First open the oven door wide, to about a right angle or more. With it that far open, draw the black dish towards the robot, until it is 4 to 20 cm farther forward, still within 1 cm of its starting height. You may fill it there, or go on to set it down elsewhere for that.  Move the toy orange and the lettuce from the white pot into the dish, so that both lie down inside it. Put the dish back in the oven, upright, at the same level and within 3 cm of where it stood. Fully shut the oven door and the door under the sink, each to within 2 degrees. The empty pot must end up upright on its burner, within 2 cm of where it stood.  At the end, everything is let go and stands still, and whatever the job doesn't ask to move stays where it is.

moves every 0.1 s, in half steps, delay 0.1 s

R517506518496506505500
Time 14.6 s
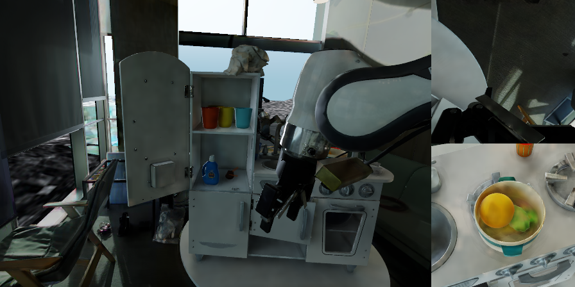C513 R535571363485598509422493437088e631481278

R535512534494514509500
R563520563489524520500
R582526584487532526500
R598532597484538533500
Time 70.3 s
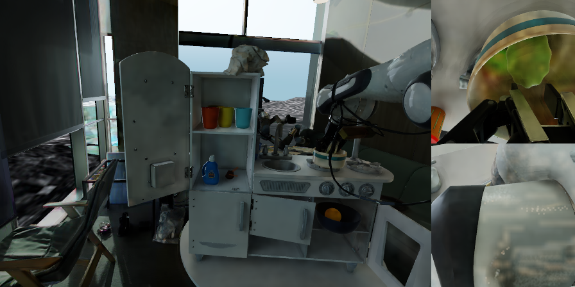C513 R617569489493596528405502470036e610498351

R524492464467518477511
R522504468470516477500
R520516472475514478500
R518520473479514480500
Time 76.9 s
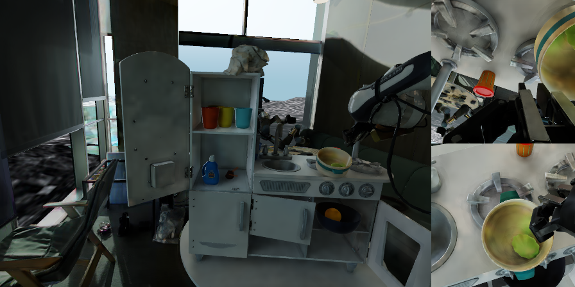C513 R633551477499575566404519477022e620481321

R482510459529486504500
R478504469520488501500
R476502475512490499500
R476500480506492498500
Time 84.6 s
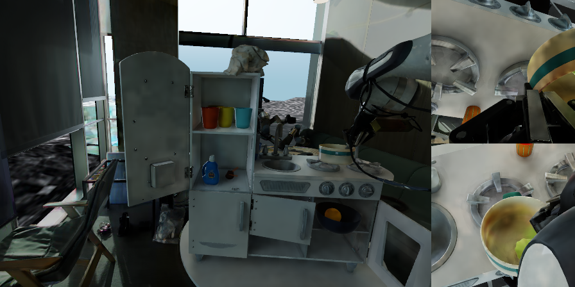C513 R631555473491592538402499478005e609486332

R522492519454512458494
R522494519457512459494e462588614
R519496521460510462494
R518500519466510468494
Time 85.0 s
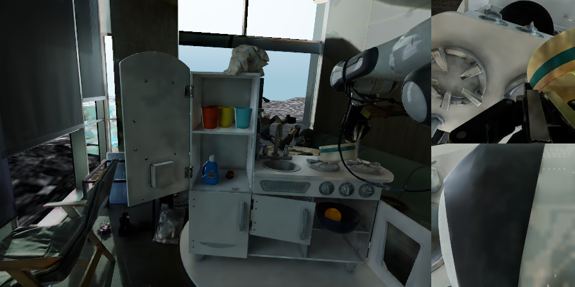C513 R631553472506599515402509480005e602495345

R518500519471508472494
R517504518481506476494
R513506515488506482494
R509508513493504486494
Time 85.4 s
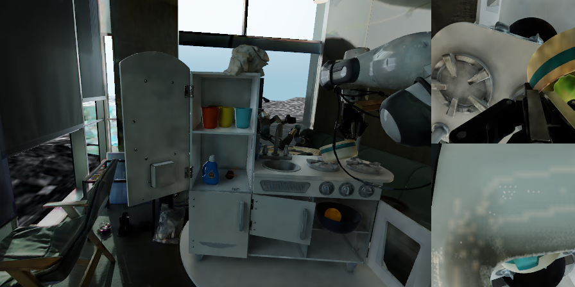C513 R633552473514599505403514480005e602502353

R507506510495504489494
R506506508496504491494
R506506505497504492494
R503508505497504492494
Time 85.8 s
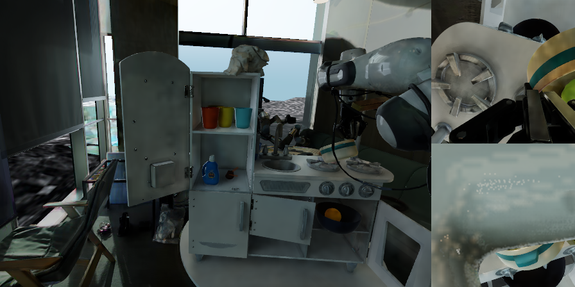C513 R633552474516599504403516481005e602504355

R503508505
R499506503
hold
hold
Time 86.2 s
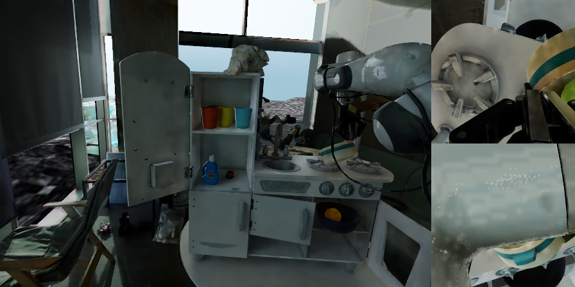C513 R634553474519598502404519482005e601505357

R501496497
R501496497
R501498497
hold
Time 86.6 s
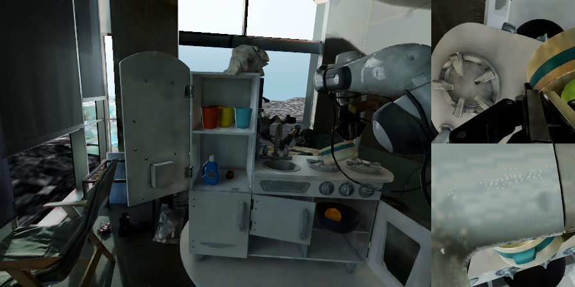C513 R634553475520598502404520482005e601506357

R498498497
R498498497
R498498497
R498498497
R498498497
R498498497
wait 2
R497502499
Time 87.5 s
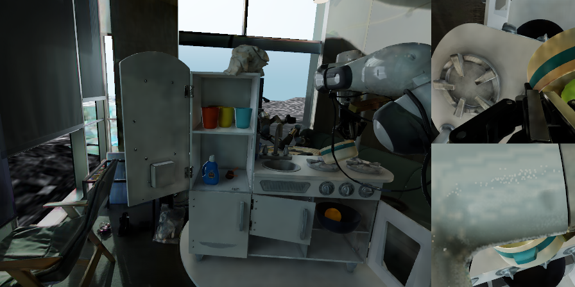C513 R634553474519598502403519482005e602505357

R497504499
R497504499
R498506504506498505494
R498508508514498510494
R497512517526498516494
R496514519534498521494
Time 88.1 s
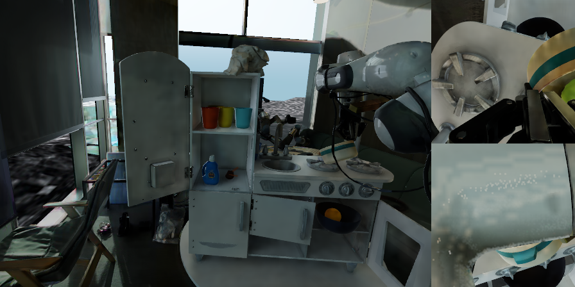C513 R634553475518598505403519483005e601504355

R495516521541498525494
R495516518546498529494
R496518515548498530494
R496518512545498530494
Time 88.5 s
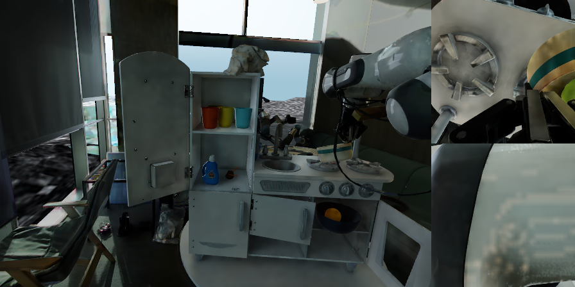C513 R633555481509596525402513486005e601497347

R497520514540498526494
R498520518536498521494
R499520520529498517494
R499520520523498513494
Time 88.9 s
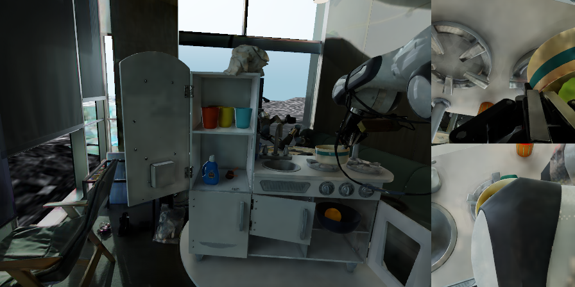C513 R633559483498591541401503488005e604492341

R502516518517498508494
R507514517514498503494
R512504514510498500494
R515498511507498500494
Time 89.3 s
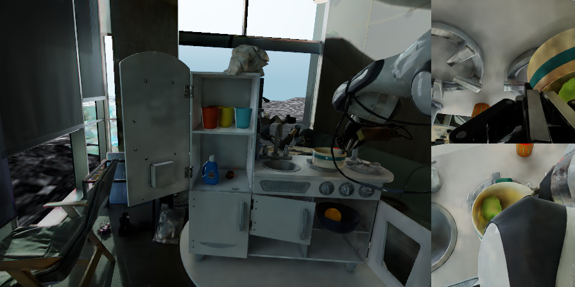C513 R631563484494588546401500487005e604491340

R516498509507498500494
R516498509507498500494
R516498509507498500518
R516498509506498498518
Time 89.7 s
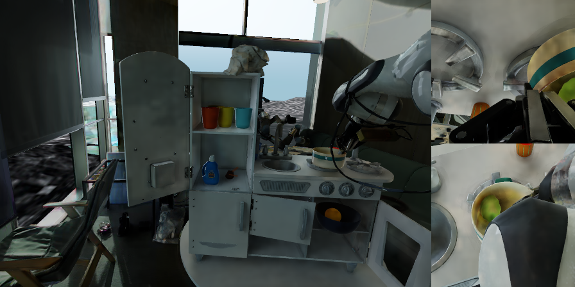C513 R631563484493588547401500487005e604491340

R516498509504500499518
R510496508504500499509
R505496507
R501496504
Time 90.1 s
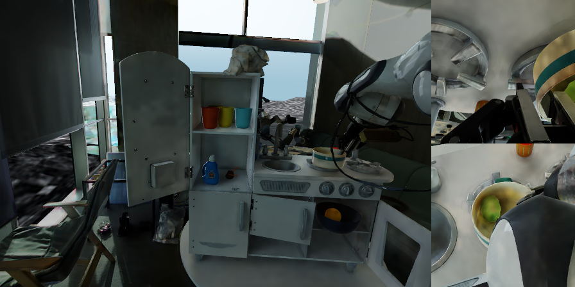C513 R633563485493587549401500486023e605491340

hold
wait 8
R499478496
R496456491
R476444490492498503506
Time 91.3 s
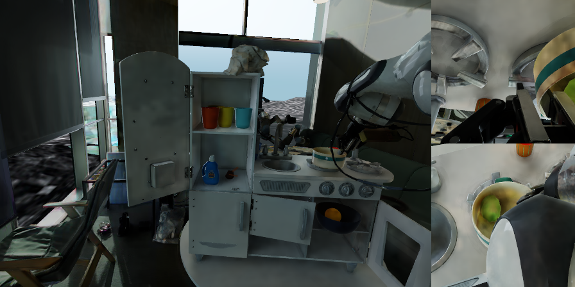C513 R633562486493586550401500486023e605491340

R455438487485498506506
R430452487475496510515
R417466489469496512511
R424486492468498510516
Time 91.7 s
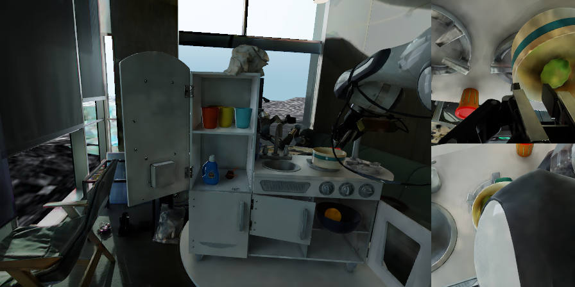C513 R624554484486588545402494482034e605490339

R437502497470500506508
R469512504477502501507
R491516508484504499500
R504516509491506497500
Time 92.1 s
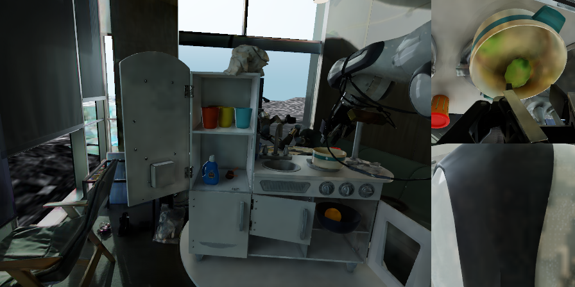C513 R614551483480592535403487479047e605492341

R507512507491506497500
R505508504492506498500
R504506502493506497500
R505506504496506498500
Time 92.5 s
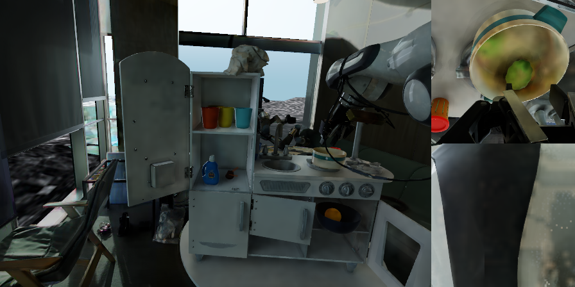C513 R614552483481593533403487480047e604493344

R502506503
R503504501
hold
hold
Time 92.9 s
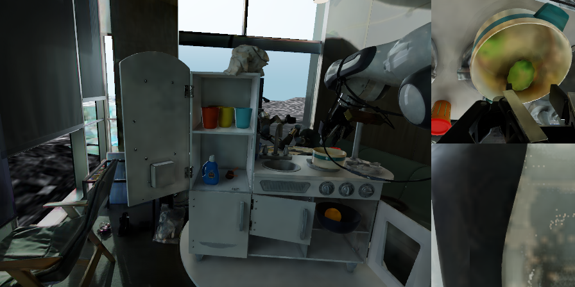C513 R614553484482593532402487482047e603494345

R503498498
R502498496
hold
hold
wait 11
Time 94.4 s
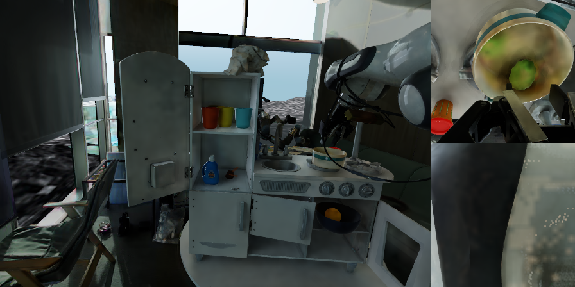C513 R615553484482593532402488482047e603494345

hold
hold
hold
hold
hold
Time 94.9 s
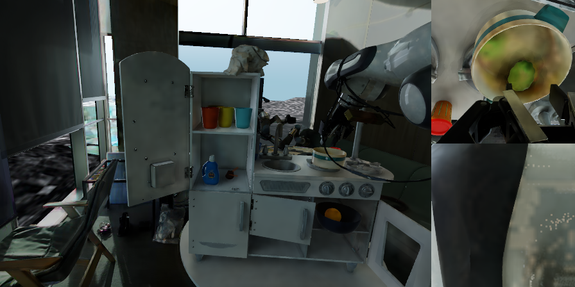C513 R615553483482593532402487482047e603494345

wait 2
R498520501496504501500
R497538499492508498500
R494558502489510498500
R492572506488512496500
R493574515491512497500
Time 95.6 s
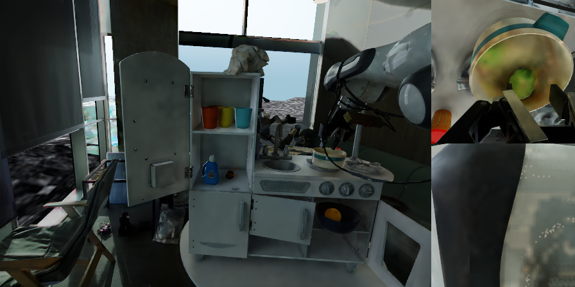C513 R614557482482594529402486485047e603495345

R493570522493510497500
R493560529496506498500
R492550535
R494534533
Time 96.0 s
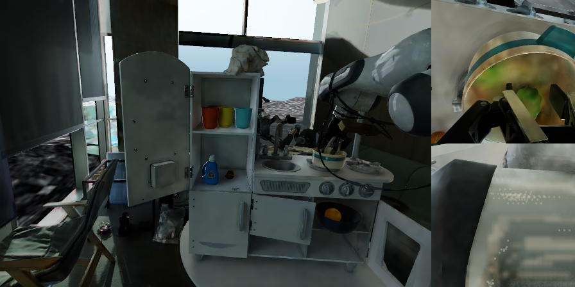C513 R613567481485596524401488488047e600497347

R498522533504504502500
R507512534509506499500
R512506535513506494500
R515508533514508488500
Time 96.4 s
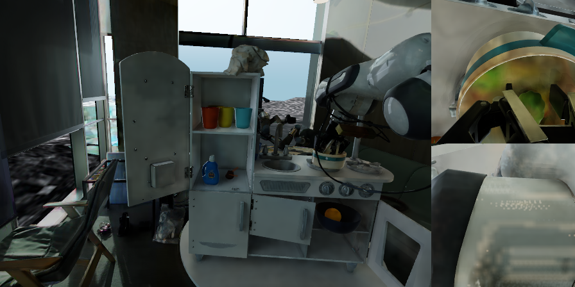C513 R613569483487596526401490488047e599498348

R518510529513508484500
R516512523512506482500
R516510520510506483500
R514510517508506487500
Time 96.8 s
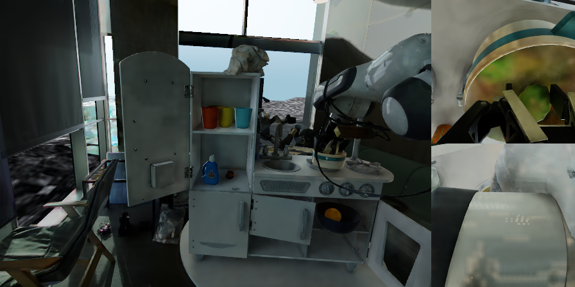C513 R615569486494595531401497489047e598498347

R512508514504506492500
R512508514504504495500
R509506513502504496500
R509506513502504496500
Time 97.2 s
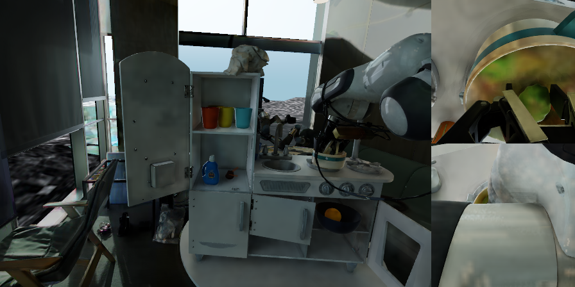C513 R615569486496594533400499490047e597498347

R506508513
R505506511
R503504508
R500500507
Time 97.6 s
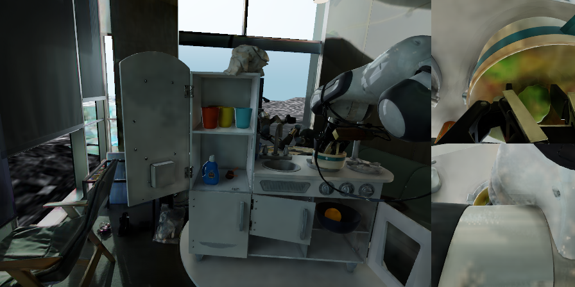C513 R616570487497594533400500492047e596499347

R499496506
R499494506
R499496503
hold
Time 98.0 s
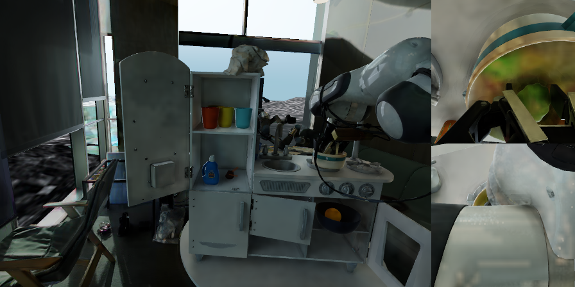C513 R616570488498594534400501492047e596499348

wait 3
R499502506504500502500
R497502514508500502500
R495502521511500502500
R494504526514500503500
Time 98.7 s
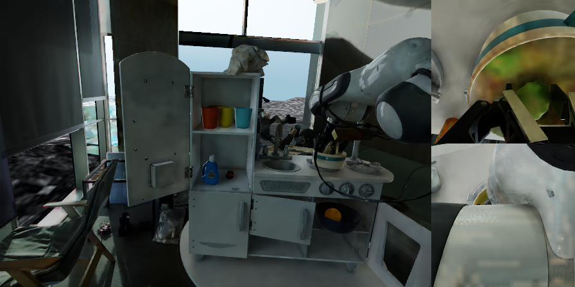C513 R617570488499594535400501492047e596499348

R494506519512498504500
R494506512509498503500
R493508505505496504500
R494508502505496504500
